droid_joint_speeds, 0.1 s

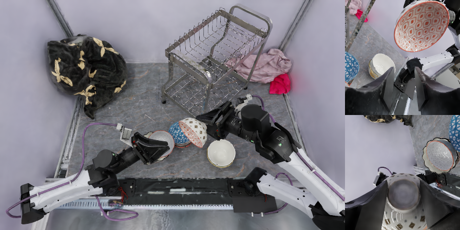R joints 42 45 55 -34 -6 86, 170 -75 310, 60 70 -39, -23 -31 -92, 51. L joints -65 20 11 22 -4 -41, 103 62 260, 48 -85 24, -72 -23 65, 32. Camera -170 9 954, 50 3 -87, 1 -100 -3

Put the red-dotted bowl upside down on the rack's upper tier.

[0.01, 0.24, 0.55, -0.12, 0.28, -0.36, 0.88, 0.19, 0.12, 0.41, -0.73, 0.18, 0.10, 0.64]
